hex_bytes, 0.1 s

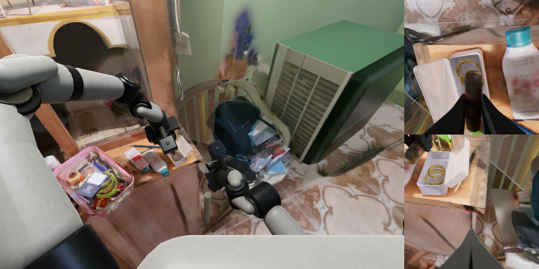R 16 546 382, -50 50 71, 81 0 58, 0. L -112 516 442, 18 98 -3, -91 16 -38, 16. Base. Camera 581, -1 72 69, 100 1 0

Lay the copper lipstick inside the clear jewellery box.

800800800800800800FFF7F57EB8048187F6801FFD800800800
